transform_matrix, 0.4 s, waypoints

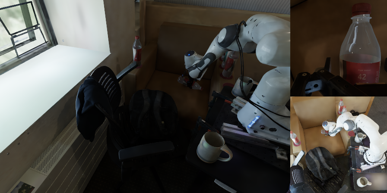R 436 -523 -271, -15 -31 -94, 4 95 -32, 88. Camera 119 683 588, 43 -63 -65, -82 -57 1
matrix: -0.988 0.035 -0.151 0.436 0.081 0.946 -0.314 -0.523 0.131 -0.323 -0.937 -0.271; gripper: 0.088

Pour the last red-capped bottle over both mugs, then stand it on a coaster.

matrix: -0.989 0.031 -0.143 0.440 0.075 0.947 -0.312 -0.525 0.126 -0.320 -0.939 -0.281
